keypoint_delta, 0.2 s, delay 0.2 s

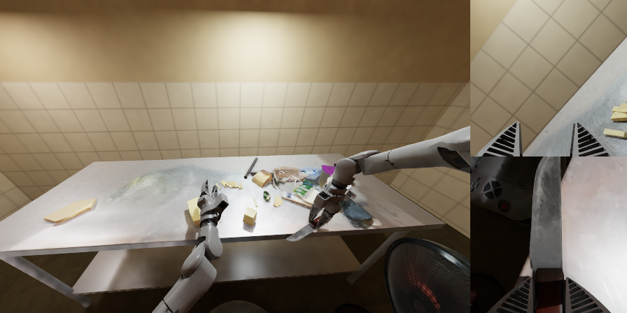R 406 639 427, -19 98 -9, -45 0 89, 30. L -133 501 559, -14 4 99, 64 76 6, 54. Base. Camera 659, 0 50 87, 100 0 0

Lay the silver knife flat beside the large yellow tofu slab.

R500495499494499512506499486 L500500500503503500497497500 B500500500
